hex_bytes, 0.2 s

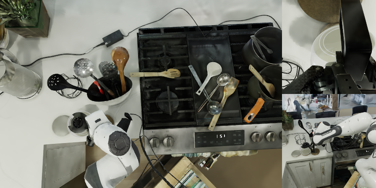R -227 835 28, -48 86 17, -31 1 -95, 27. Camera 942, 0 98 22, 100 0 0

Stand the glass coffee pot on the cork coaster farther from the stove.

7FE7FE7FF800800800EF1
